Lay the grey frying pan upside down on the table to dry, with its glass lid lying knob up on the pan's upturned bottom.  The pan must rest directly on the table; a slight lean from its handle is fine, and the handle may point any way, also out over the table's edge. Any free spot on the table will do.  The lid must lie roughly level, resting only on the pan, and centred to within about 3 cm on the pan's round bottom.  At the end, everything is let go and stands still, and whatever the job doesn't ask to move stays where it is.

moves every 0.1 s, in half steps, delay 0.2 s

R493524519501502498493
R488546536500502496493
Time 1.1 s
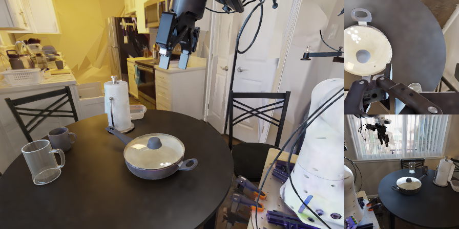C524 R498520355477597497451486414088e631463333

R481566555500504494495
R482554551
R480558557
R480558561504500495500
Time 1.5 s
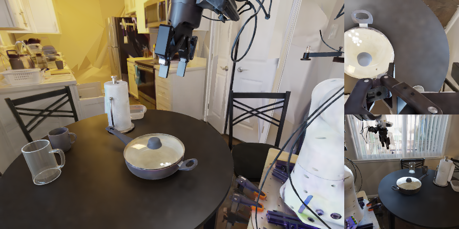C524 R497525358480598496449486415081e628462334

R480566567507500494500
R485550554506500496500
R483554555504498495500
R481556559504498495500
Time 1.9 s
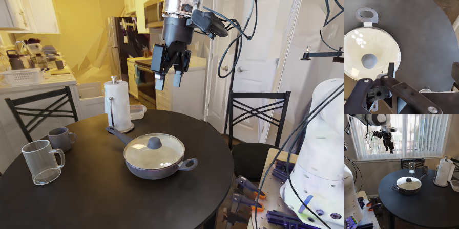C524 R494535365483598497447488416081e622460336

R480566567504500495500
R484550556
R482554557504500495500
R481558559506500496500
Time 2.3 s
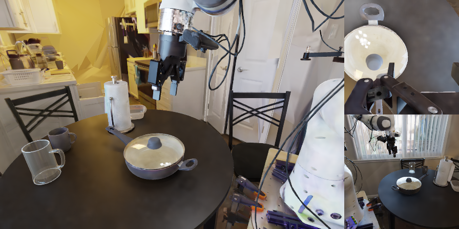C524 R492543371485599497446489417081e616459339

R478564567506500496500
R483550554504498495500
R483554555504498495500
R480556561504498495500
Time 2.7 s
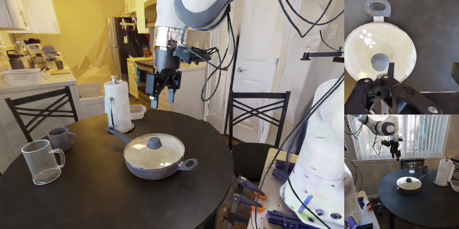C524 R490552378488599498444491417081e609458343

R476562568504500495500
R478546556
R476548557504498495500
R471552562504498495500
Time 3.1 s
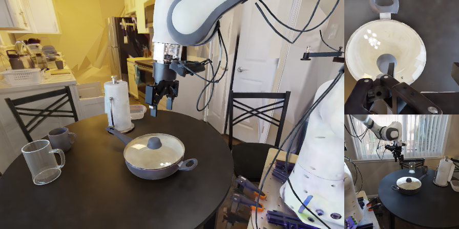C524 R488562385491600498443493418081e602458347

R469560567505498493500
R474546556
R470550559502500494500
R469554563
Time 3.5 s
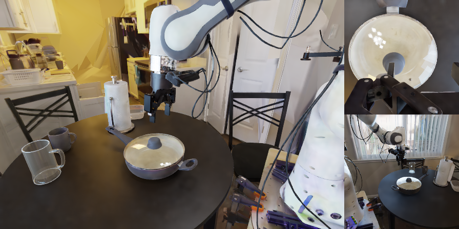C524 R486570392494600499442496418081e594459352

R469556567502500494500
R474546556
R473542552501500496500
R474536545503500497500
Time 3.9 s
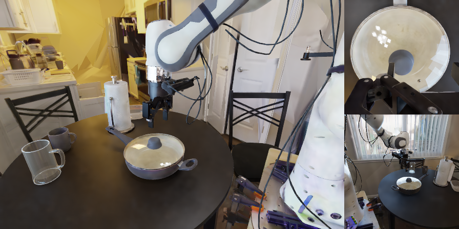C524 R484579398496600499441497419081e586461358

R476530544
R479526541
R481520538503500497500
R484516535
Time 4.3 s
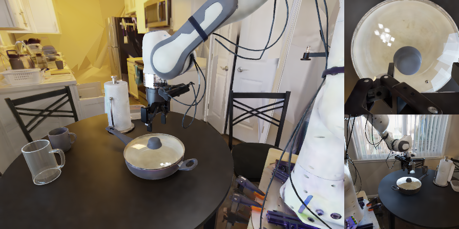C524 R482585403498600499441498419081e581463363

R486512531
R486512529
R486512529
R486512529504500500500
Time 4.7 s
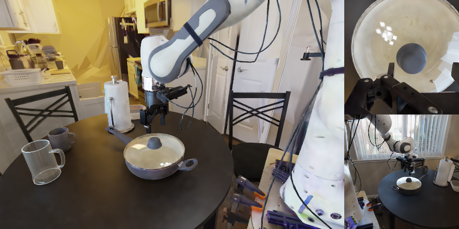C524 R481588406499600499441499419081e577465365

R488508525
R489502522
R491498518
R493496519
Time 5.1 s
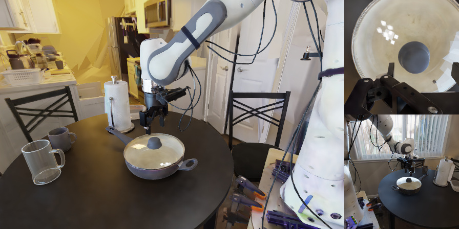C524 R480590407500600499441499419081e576465367

R493496517
R493496517
R494498515
R496500509
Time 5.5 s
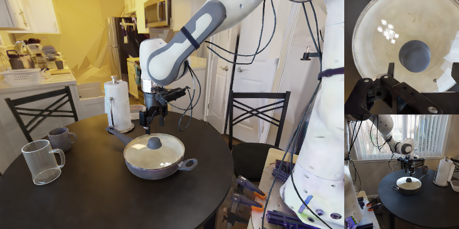C524 R480590408500600499441499419081e575466367

R496500505
R497502501
R499500497
hold
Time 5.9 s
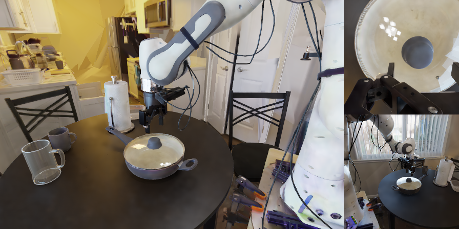C524 R479590410500600500441500419081e575466367

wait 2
R497526497
R495550496
R495566496
R498556495
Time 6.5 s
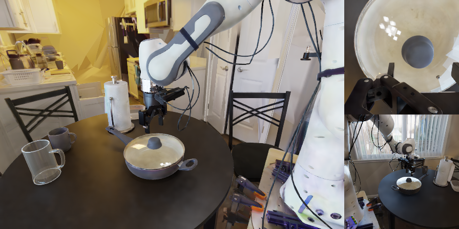C524 R479591410500600501441500420081e574466368

R500550494
R500540494
R501534496
R502530494
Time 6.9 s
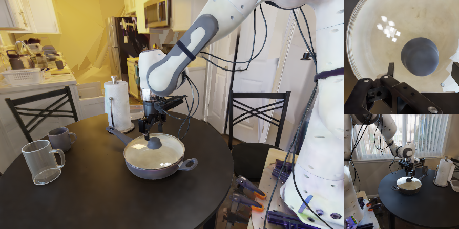C524 R478599410500600500441500420081e570469371

R504526495
R504522495
R506520496
R506520496
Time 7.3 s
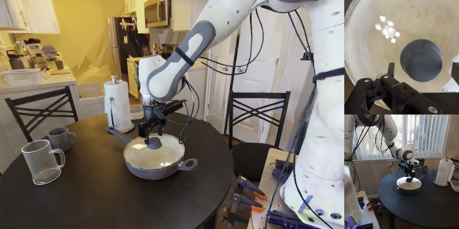C524 R478604410500600500441500420081e568471372

R506520496
R506516496
R508510497
R507504498
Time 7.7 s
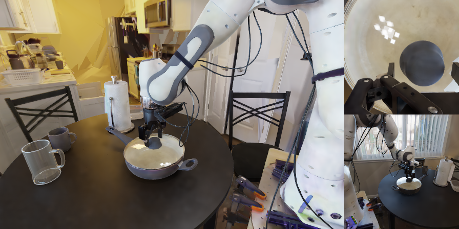C524 R478606410500600500441500419081e567472373

R507502498
R507500498
R507500498
R507500498
R507500498
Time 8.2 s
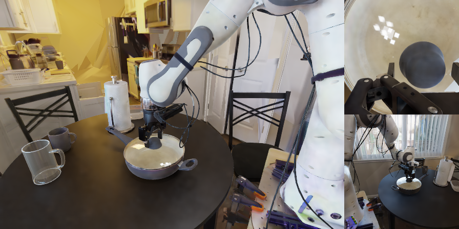C524 R477607410500600500441500419081e566472373

R507500498
R505498498
R505496498
R503496499
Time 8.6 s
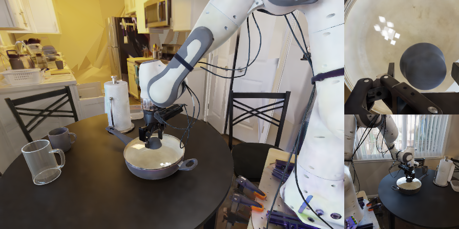C524 R478608409500600500441500419081e566472373

R503494499
R503494499
R503494499
R503496499
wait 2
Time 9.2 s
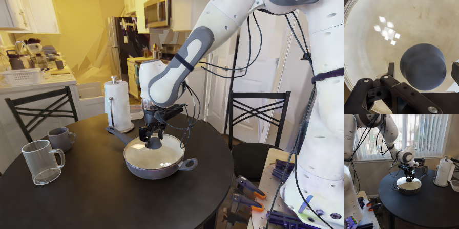C524 R478608409500600500441500419081e566472373

hold
hold
hold
R500500500500500500460
R500500500500500500460
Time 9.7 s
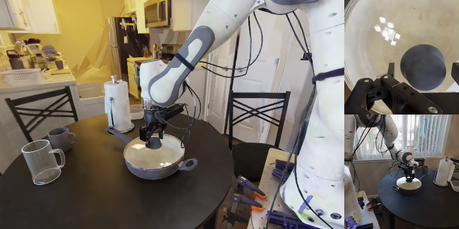C524 R478607409500600501441500419081e567472373

R500500500500500500460
R500500500500500500460
R500502500498500499460
R499502502498502499460
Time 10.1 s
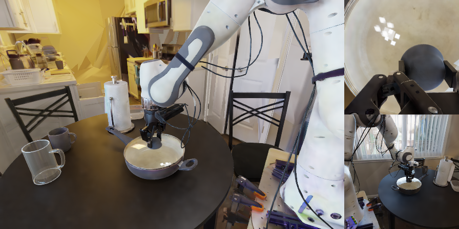C524 R478607409500600501441500419056e567472373

R499502502498502499460
R499502502498502499460
hold
hold
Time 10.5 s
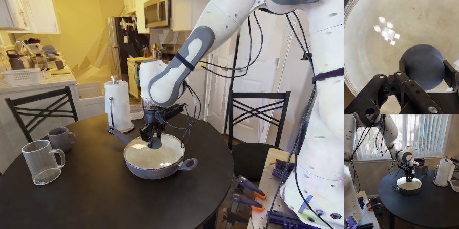C524 R478607409500600501441500420055e567472372

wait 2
R499482502
R499462502
R502432507
R502404511
R511404539500504500490
R519412561501508503490
R521430573501508503490
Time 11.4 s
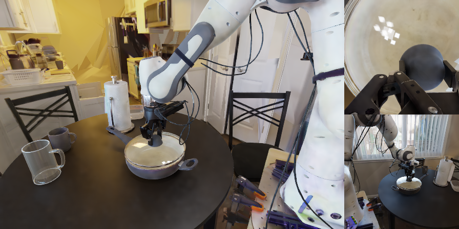C524 R479603410502600499439501421055e568471372

R524450582501510503490
R523464584500508504490
R520470585499508504490
R508472561
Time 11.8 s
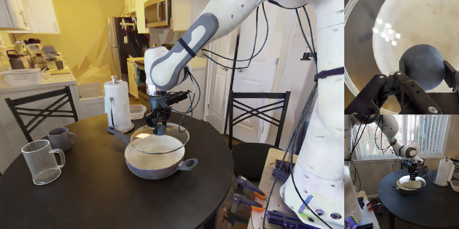C524 R485597422502600500432502426055e572469372

R503472563499504504490
R501476569500504504490
R503478581500506504490
R498480566
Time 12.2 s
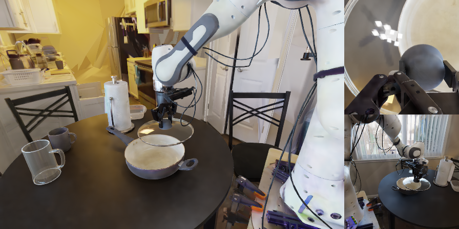C524 R490596432502600500427502431055e574469375

R499480573499504504490
R502480578499504504490
R504480588499506504490
R498480570
